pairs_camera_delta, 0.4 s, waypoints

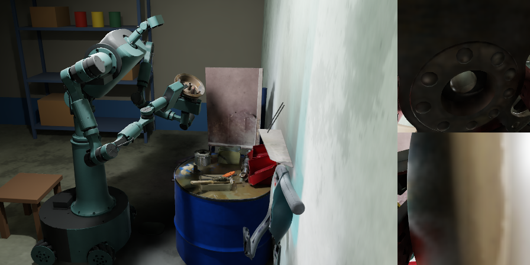R -73 -211 1769, 56 -42 71, 41 -61 -68, 34. L -55 -221 1801, 10 -66 -74, -95 -29 14, 56. Camera 910, 0 -94 -34

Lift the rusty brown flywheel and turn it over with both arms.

R: position x=-13 y=-31 z=-7 rotation rx=-6.3 ry=+0.4 rz=-16.7 grip=-34 | L: position x=-17 y=-31 z=-3 rotation rx=-6.6 ry=+0.5 rz=-16.4 grip=-41
